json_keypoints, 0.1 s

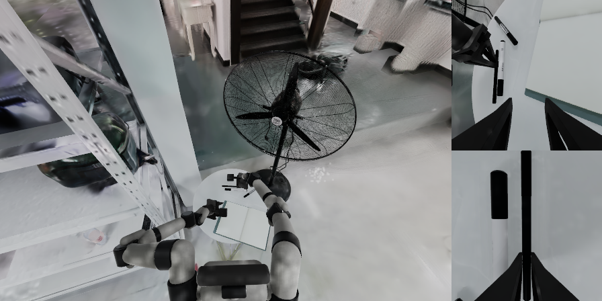R 581 -59 13, 9 36 -93, 99 -9 6, 9. L 407 49 99, 45 -62 -64, -79 6 -61, 35. Camera -73 2 1182, 64 1 -77, -3 -100 -3
{"right": {"points": [570.8, -102.5, 124.8, 567.0, -57.9, 12.6, 596.0, -60.4, 14.3]}, "left": {"points": [352.9, 123.7, 175.8, 385.0, 50.8, 81.8, 428.3, 47.3, 115.4]}}

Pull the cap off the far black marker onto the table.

{"right": {"points": [571.3, -103.0, 130.5, 572.2, -59.1, 18.4, 592.0, -61.0, 19.5]}, "left": {"points": [352.9, 123.7, 175.7, 384.6, 50.8, 81.6, 428.5, 47.3, 115.6]}}
